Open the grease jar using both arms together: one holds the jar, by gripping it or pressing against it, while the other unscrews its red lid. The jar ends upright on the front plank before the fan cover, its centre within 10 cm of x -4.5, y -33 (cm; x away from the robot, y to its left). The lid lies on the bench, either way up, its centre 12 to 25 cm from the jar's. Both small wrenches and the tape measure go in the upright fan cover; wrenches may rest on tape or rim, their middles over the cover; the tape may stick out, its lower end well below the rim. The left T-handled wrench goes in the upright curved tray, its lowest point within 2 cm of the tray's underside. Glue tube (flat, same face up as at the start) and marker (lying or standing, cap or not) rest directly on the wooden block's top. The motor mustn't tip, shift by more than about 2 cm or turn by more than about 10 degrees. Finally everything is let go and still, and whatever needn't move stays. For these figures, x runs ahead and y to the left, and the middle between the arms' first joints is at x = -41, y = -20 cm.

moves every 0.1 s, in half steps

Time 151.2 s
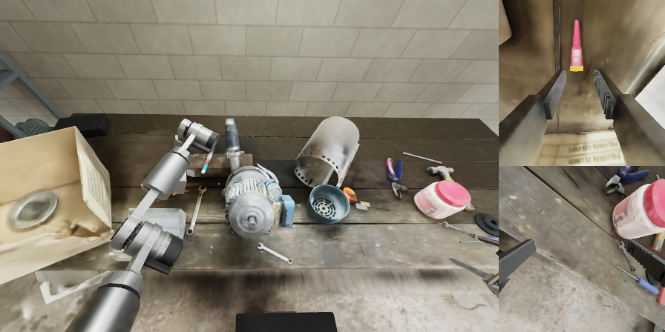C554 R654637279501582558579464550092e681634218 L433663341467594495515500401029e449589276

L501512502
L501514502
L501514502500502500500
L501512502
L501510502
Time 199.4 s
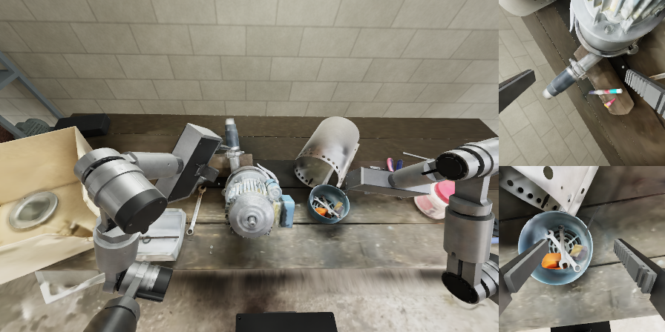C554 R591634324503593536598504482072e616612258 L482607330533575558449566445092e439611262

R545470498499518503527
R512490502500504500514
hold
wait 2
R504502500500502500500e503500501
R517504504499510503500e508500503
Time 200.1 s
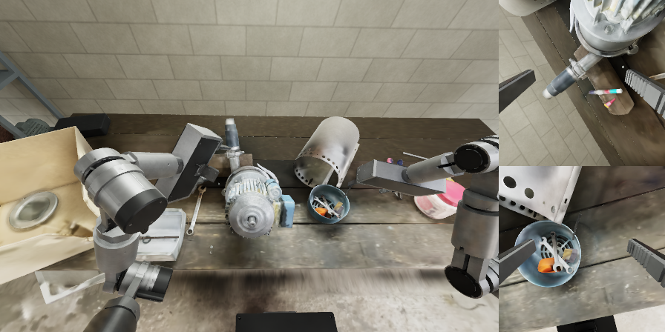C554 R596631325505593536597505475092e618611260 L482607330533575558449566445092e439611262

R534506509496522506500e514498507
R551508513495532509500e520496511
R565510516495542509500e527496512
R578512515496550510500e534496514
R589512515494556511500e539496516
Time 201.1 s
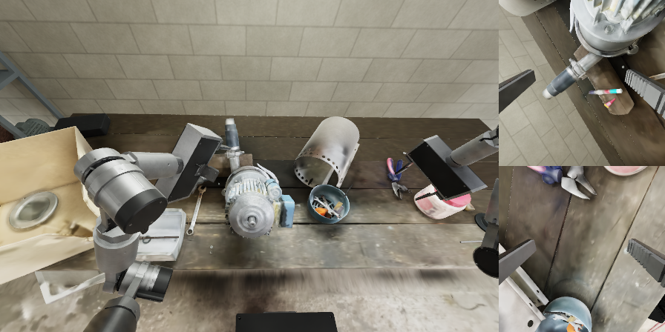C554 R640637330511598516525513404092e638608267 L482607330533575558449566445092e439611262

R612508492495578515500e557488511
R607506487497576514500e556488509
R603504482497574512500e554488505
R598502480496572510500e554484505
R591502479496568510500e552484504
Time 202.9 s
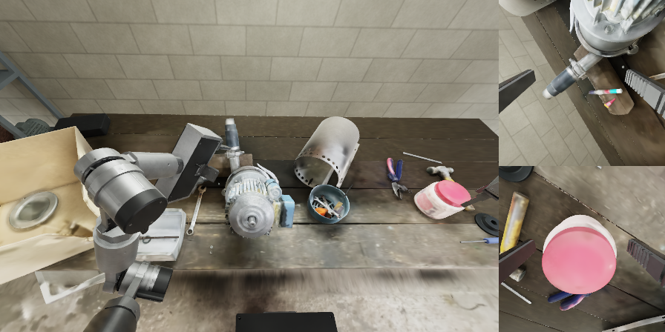C554 R687639319500600500414500449092e664601268 L482607330533574558449566445092e440612262

L543492510504498490500e518506501
L589482515507498480500e536512502
L632470514511498469500e553516502
L666452508513500460500e567520500
L691432491512504451500e577518498
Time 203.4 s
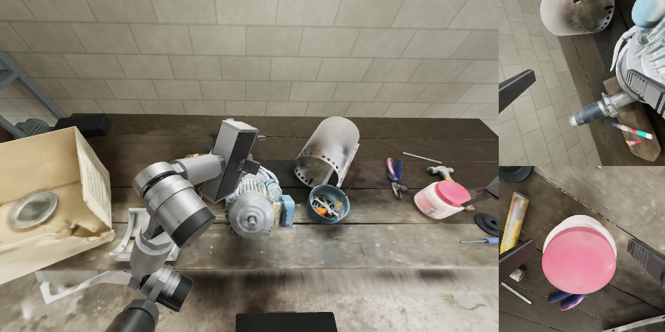C554 R687639319500600500414500449092e664601268 L514598333550558564470581450092e452615261

L706410469513508444500e586516494
L711386444513512438500e590516488
L702366419509516433500e592510487
L681352395507522434500e591504483
L650348382504524438500e584500482
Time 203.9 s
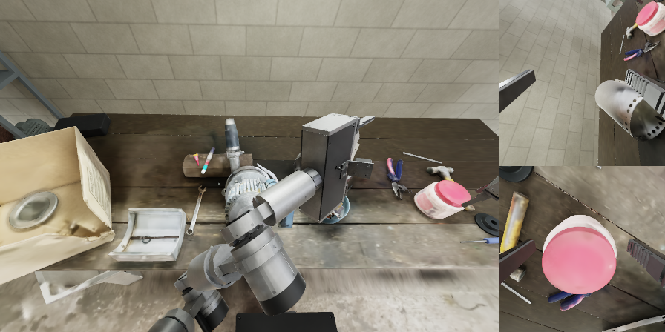C554 R687639319500600500414500449092e664601268 L565564313580514558515589457092e474618258

L616356379502524443500e573498482
L584374386502524454500e560496483
L555404409502520464500e546496485
L529442444501512478500e527498491
L509480479500504494500e509498496
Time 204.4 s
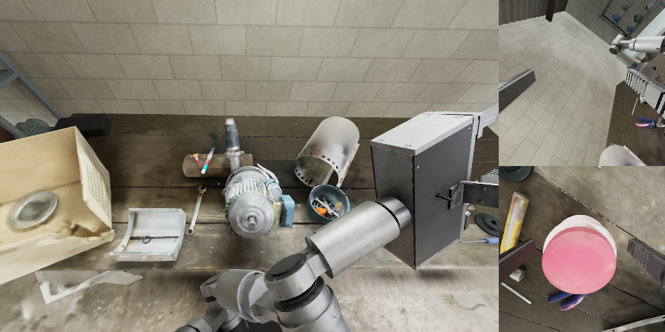C554 R687639319500600500414500449092e664601268 L581540290589485544536581454092e486617255

L501496497
hold
hold
hold
L500516506496500500500e499508492
L503560527482498503500e496526476
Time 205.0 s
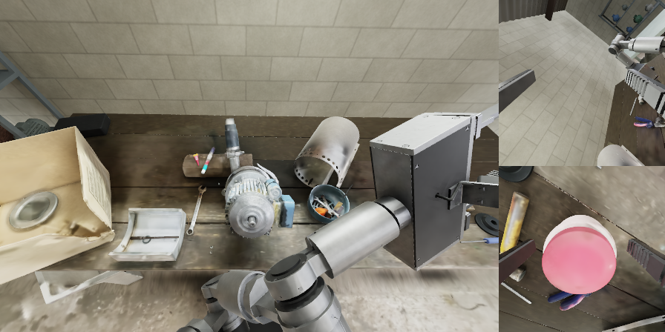C554 R687639319500600500414500449092e664601268 L582542292589487544536580451092e487619253

L505622548464496507500e494546455
L506680554447496509500e490564430
L505726543437496511500e488572410
L501758519429494513500e486570395
L496776486425494512500e485564383
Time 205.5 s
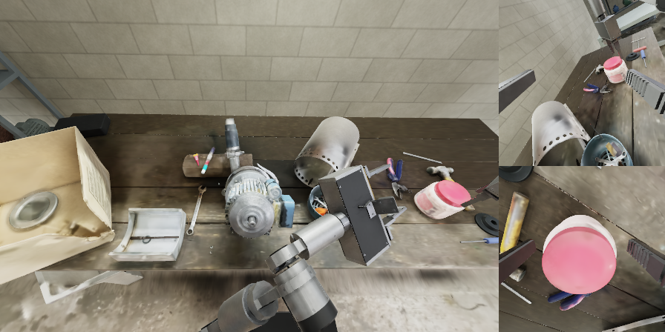C554 R687639319500600500414500449092e664601268 L583596301586520546533547418092e484634233

L492772451425496512500e485554378
L490750424431498512500e486540384
L488706414441498510500e488528399
L490654420453498507500e491516421
L493590447473498503500e495508452
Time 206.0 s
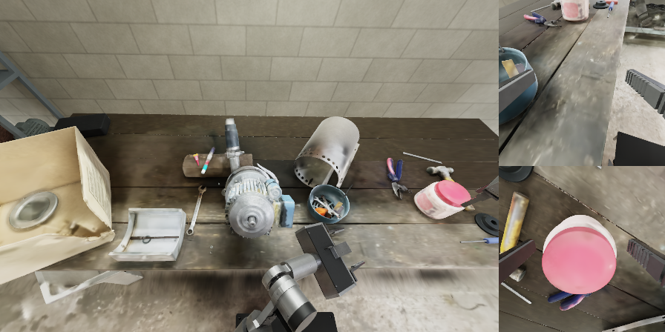C554 R687639319500600500414500449092e664601268 L580650284582548530533503405092e481643208

L497534477490500502500e498502479
L500506496
hold
hold
hold
R499510507
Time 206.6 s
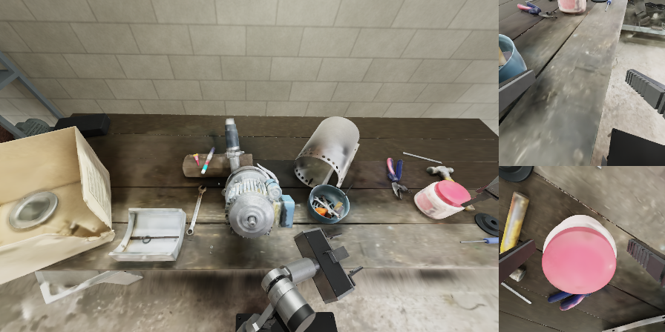C554 R687639320500600500414500449092e664601268 L580652282582550528533500405092e481643206

R497520512
R495524513
R495524513
R495524513
R495524515
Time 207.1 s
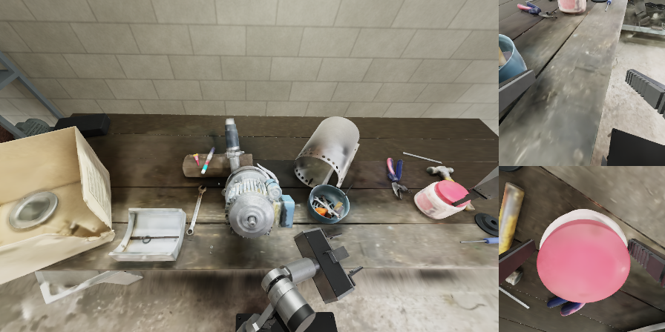C554 R686645323500600500414500449092e663601268 L580652282582550528533500405092e481643206

R497514508500500500468
R499504503500500500468
R500500500500500500474
R500500500500500500474
R500500500500500500474
R498476496
R497452493
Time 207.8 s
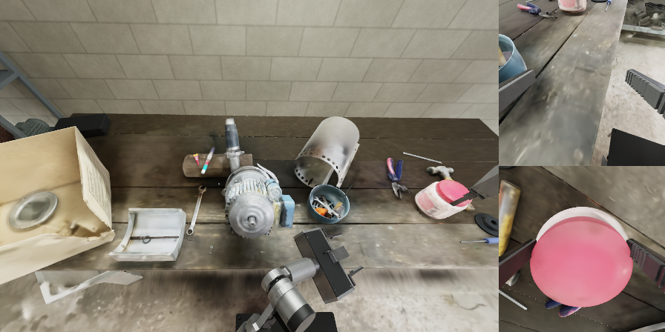C554 R685643323499600499414499449087e663601268 L580652282582550528533500405092e481643206

R482440473500486500490
R471438452500474500490
R480466469500484500490
R494492492
hold
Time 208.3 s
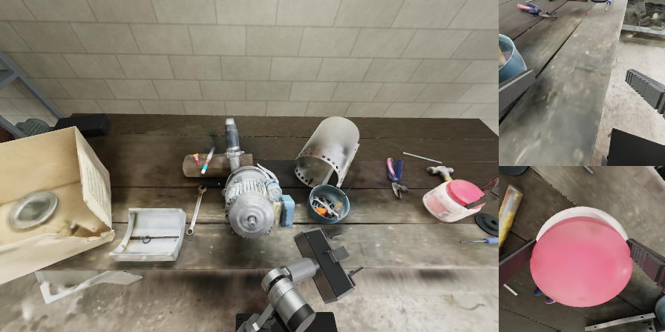C554 R682634316500600499420499440087e662601269 L580652282582550528533500405092e481643206

hold
R493498505502496499490e498500501
R477496512504482498490e494502500
R452492520506466500490e486504502
R427490527508450499490e479506502
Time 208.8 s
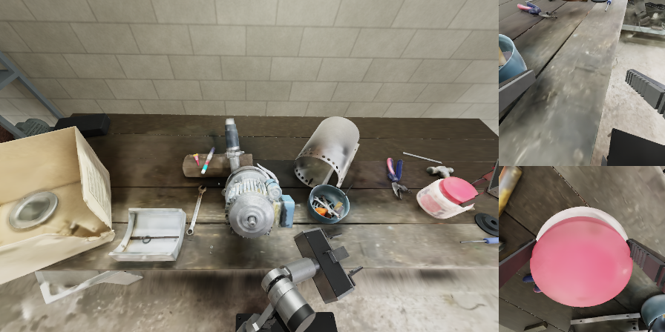C554 R675633320500600503432502426087e660601269 L580652282582550528533500405092e481643206

R403490528509436496490e475510502
R384490523510424493490e470512502
R365494514508414494490e466512501
R352498500507406495490e463512500
R344504481504400494490e462512498
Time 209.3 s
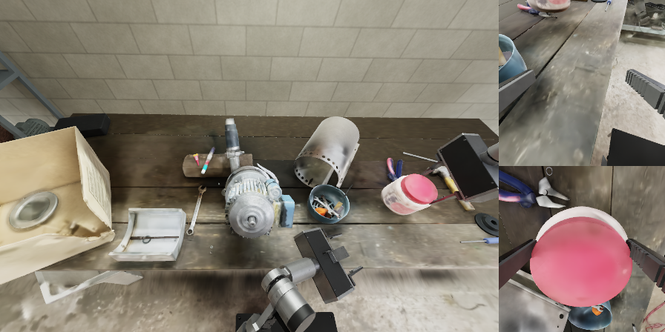C554 R641631323499599511504511401087e652604269 L580652282582550528533500405092e481643206

R345512461501398493490e464514498
R350518444499396492490e464512498
R363522428497400493490e465512495
R382524417495406493490e468510496
R402526413492412492490e472508496
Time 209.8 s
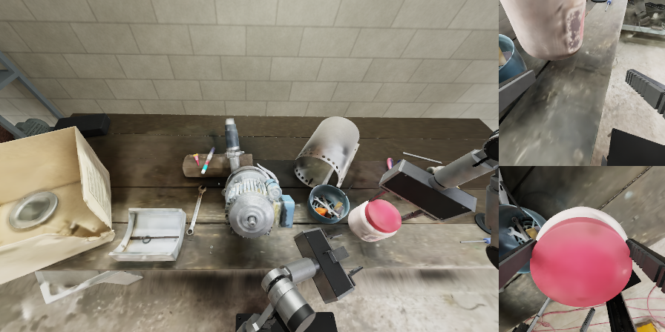C554 R605637306497600506582506444086e644607268 L580652282582550528533500405092e481643206

R424524417491424493490e475506498
R444522428491438493490e480504498
R463516444493456494490e486504497
R480508467497474497490e492504497
R493504488498490501490e497502499
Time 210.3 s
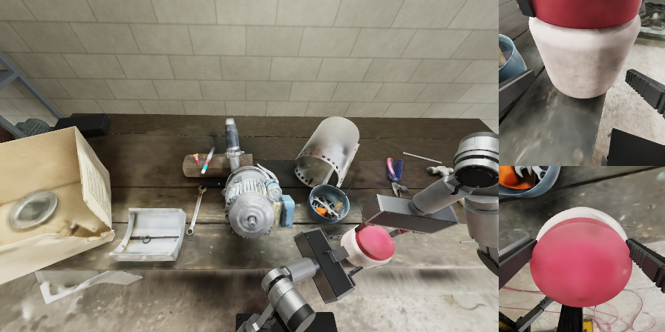C554 R594641291500600500598499483086e639608268 L580652282582550528533500405092e481643206

hold
hold
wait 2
R500512500 L506506500
R500522500 L512510497
R501522497 L512508497
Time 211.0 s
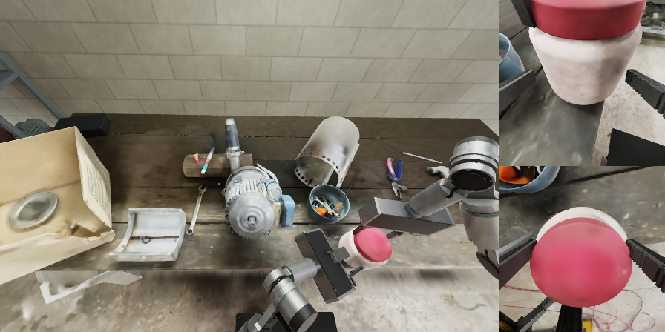C554 R594644291500600499599500484086e640610266 L581654282582550528533500405092e482643206

R499518498 L513508499
R500516500 L515510505
R500508500e492512491 L508506503500500500488
Re489508494 L503500501500500500488
L500500500502500499494
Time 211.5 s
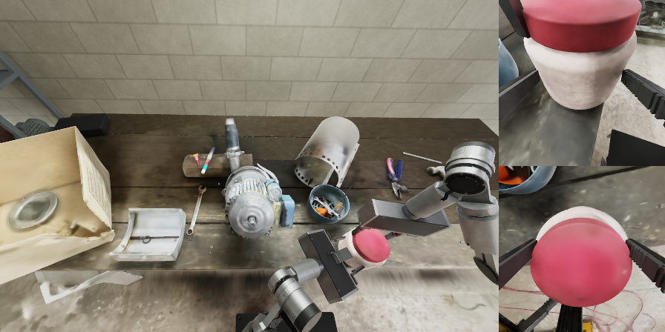C554 R594646291500600500599500483086e640612265 L584655282582550528532500405084e483642206

hold
hold
hold
R498500501502482499490
R496500500502468499490
